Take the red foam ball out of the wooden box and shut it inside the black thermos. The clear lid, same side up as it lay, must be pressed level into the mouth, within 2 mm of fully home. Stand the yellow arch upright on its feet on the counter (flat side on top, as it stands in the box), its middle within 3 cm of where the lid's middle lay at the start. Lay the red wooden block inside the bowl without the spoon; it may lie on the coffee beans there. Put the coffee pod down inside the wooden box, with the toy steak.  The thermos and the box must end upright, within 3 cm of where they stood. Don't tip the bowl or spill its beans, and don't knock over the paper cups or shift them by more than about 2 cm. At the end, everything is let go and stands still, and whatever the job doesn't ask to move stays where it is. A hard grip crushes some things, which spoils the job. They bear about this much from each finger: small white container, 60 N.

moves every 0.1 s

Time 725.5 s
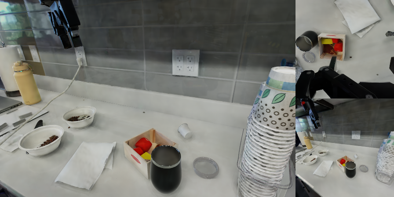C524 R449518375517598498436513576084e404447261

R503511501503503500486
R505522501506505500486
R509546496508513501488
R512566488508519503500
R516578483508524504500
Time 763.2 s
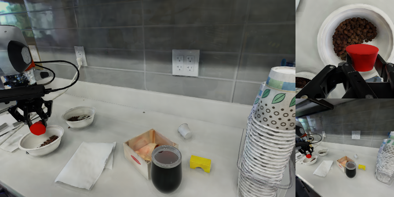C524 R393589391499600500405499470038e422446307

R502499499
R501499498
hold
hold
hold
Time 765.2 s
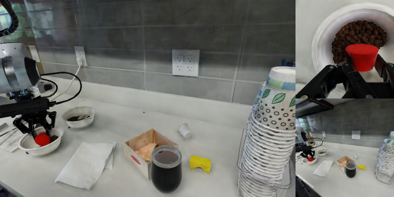C524 R394601390501600500405501468041e428451318

R497495496499502501513
R500483491497501501507
R502459494
R506437496499499499500
R529432501501497498510
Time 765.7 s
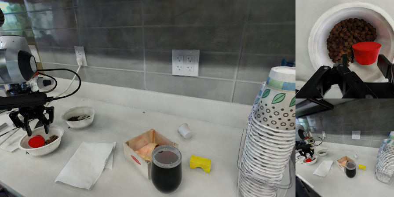C524 R392593391497600498404496471052e426449313

R551436503503495497511
R573456501503494497509
R585475497501495497500
R590490494500495498500
R589497493498495499500
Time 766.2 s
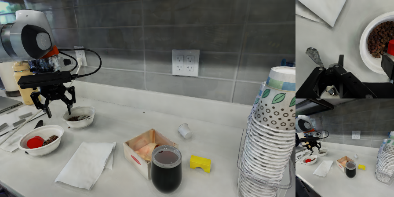C524 R417580395500600501406501467062e421444299

R585499494498495500500
R583498496498495501500
R581498498498494501500
R580498502498494501500
R580500504498494501500
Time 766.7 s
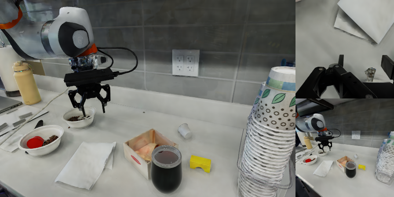C524 R450579395501600502406501465062e428445301

R580502506498494501500
R580505506498494502500
R580507507498494502500
R580509508498494502500
R580510508498494502500
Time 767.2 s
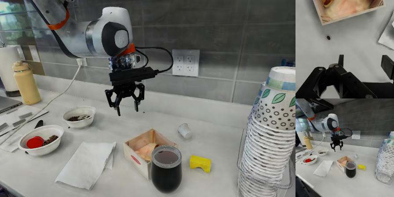C524 R481580397502600501408502462062e441448306

R580510509499494503500
R581510510499494503500
R581510510499493503500
R582510511499493502500
R581512511499494502500
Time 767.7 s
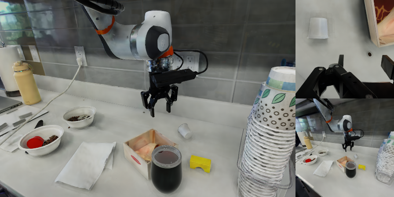C524 R512584399502600501409502458062e457456312

R581515512499494503500
R567518511499494503500
R555521511499495503500
R533516509499495503500
R516508508500496502500
